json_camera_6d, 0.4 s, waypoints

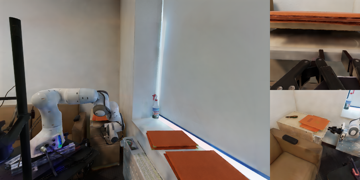R -317 444 1379, -34 -10 93, 94 0 34, 34. Camera 546, 3 -99 -11
{"arm": {"position": [-0.317, 0.444, 1.379], "rotation": [0.031, -0.995, -0.096, 0.939, -0.004, 0.344], "gripper": 0.034}}

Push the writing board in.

{"arm": {"position": [-0.341, 0.443, 1.450], "rotation": [0.033, -0.993, -0.115, 0.942, -0.008, 0.337], "gripper": 0.034}}
